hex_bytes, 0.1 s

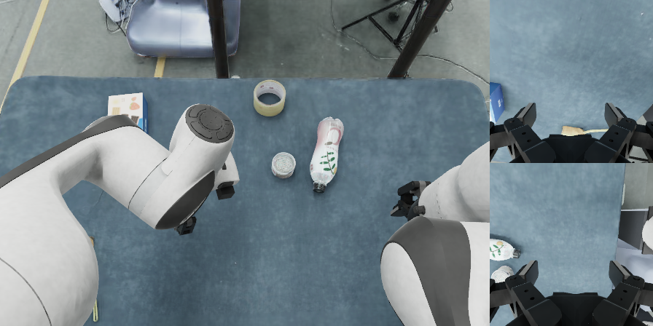R 250 571 108, -1 100 -2, -3 -2 -100, 85. L -158 712 208, -33 94 -8, 29 1 -96, 85. Camera 867, -1 92 40, 100 1 0

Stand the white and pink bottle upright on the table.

8008008008008008000058F679579D8827F6978010
